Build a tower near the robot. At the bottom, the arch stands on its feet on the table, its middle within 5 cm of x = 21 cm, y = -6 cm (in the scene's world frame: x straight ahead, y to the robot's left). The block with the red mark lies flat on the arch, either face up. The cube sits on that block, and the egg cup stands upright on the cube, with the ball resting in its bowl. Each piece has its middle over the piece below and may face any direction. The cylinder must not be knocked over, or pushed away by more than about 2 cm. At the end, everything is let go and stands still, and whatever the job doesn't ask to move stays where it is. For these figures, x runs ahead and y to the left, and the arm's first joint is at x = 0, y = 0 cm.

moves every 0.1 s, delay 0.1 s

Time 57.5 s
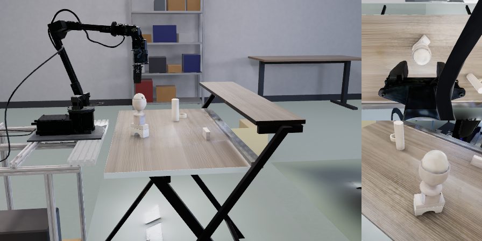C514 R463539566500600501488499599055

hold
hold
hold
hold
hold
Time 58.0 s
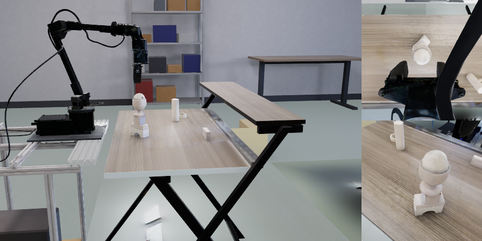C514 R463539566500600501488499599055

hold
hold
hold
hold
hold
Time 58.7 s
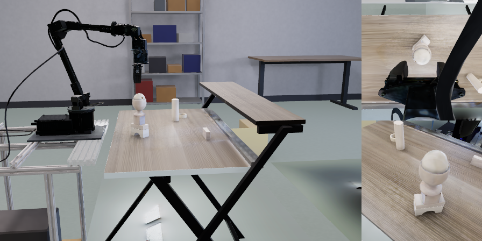C514 R463539566500600501489499599055

done
